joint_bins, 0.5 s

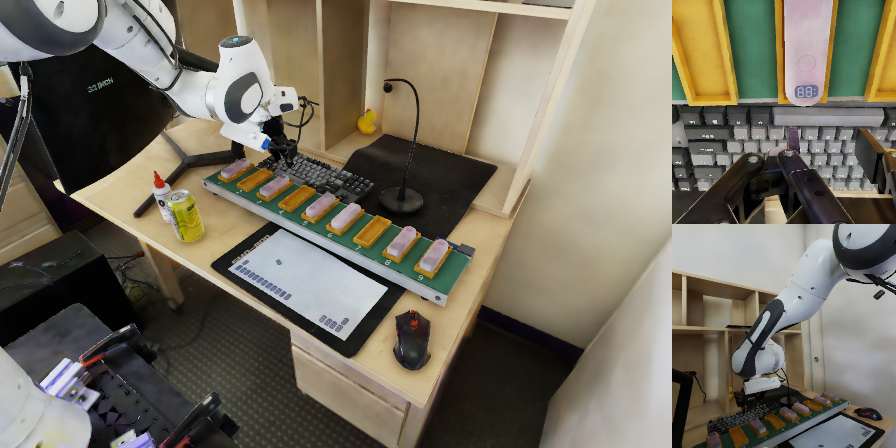R joints 26 42 -12 -95 8 153 12, 737 184 104, 30 2 -95, 3 100 3, 46. Camera 86 -468 632, 62 45 -64, 58 -81 -1

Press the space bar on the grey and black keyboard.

128 159 126 148 129 152 133 132
